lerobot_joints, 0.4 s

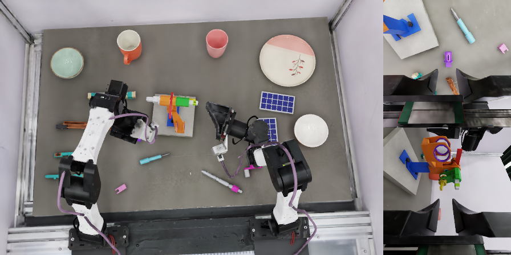R joints 14 114 35 81 -53 -90, 398 -86 141, 39 92 3, -3 -2 100, 33. L joints -14 112 91 -71 22 102, 352 184 84, -14 -35 -92, -90 44 -3, 49. Camera -14 -11 1441, 26 -1 -97, -5 -100 0
{"right_j1.pos": 14.3, "right_j2.pos": 113.9, "right_j3.pos": 35.2, "right_j4.pos": 81.4, "right_j5.pos": -52.7, "right_j6.pos": -90.0, "right_grip.pos": 38, "left_j1.pos": -14.2, "left_j2.pos": 112.4, "left_j3.pos": 91.4, "left_j4.pos": -71.1, "left_j5.pos": 22.4, "left_j6.pos": 102.3, "left_grip.pos": 57}

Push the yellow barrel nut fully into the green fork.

{"right_j1.pos": 16.5, "right_j2.pos": 115.8, "right_j3.pos": 37.4, "right_j4.pos": 79.9, "right_j5.pos": -49.9, "right_j6.pos": -90.4, "right_grip.pos": 39, "left_j1.pos": -14.2, "left_j2.pos": 114.3, "left_j3.pos": 88.3, "left_j4.pos": -67.5, "left_j5.pos": 25.4, "left_j6.pos": 103.0, "left_grip.pos": 58}
